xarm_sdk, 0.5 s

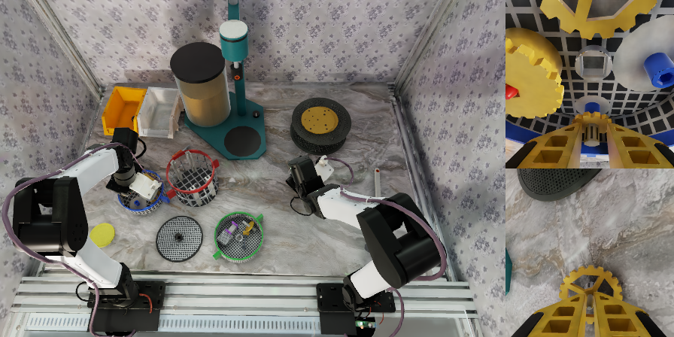R 344 -179 30, 65 3 -76, -52 -71 -48, 4. L 313 363 35, 11 30 -95, -95 31 -1, 17. Camera -84 -49 877, 48 2 -88, 1 -100 -2
right.set_servo_cartesian([343.7, -178.9, 30.4, -147.8, -26.4, -52.1])
right.set_gripper_position(38)
left.set_servo_cartesian([313.0, 363.2, 34.6, -179.3, 18.7, -107.6])
left.set_gripper_position(156)

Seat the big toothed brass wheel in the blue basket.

right.set_servo_cartesian([343.4, -178.0, 30.7, -148.1, -26.6, -52.3])
right.set_gripper_position(0)
left.set_gripper_position(150)
